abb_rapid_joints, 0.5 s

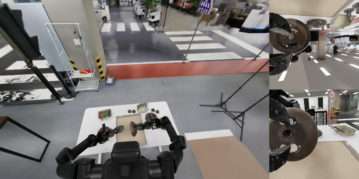R joints -37 -39 31 -68 -112 80 4, 412 -78 153, 0 93 -37, -2 -37 -93, 57. L joints -29 58 -60 -95 128 29 -29, 411 49 181, 37 -93 0, 0 0 100, 45. Camera -67 -39 1278, 69 -4 -73, -5 -100 0
T_ROB_R: MoveAbsJ [-37.1,-39.2,31.2,-68.3,-111.8,79.9,4.3], vmax, fine, tool0;
T_ROB_R: g_MoveTo 56.7;
T_ROB_L: MoveAbsJ [-28.7,57.9,-59.7,-94.9,128.2,28.7,-28.8], vmax, fine, tool0;
T_ROB_L: g_MoveTo 45.4;

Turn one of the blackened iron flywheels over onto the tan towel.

T_ROB_R: MoveAbsJ [-38.5,-32.2,38.6,-62.1,-93.4,72.5,42.7], vmax, fine, tool0;
T_ROB_R: g_MoveTo 15.4;
T_ROB_L: g_MoveTo 46.0;
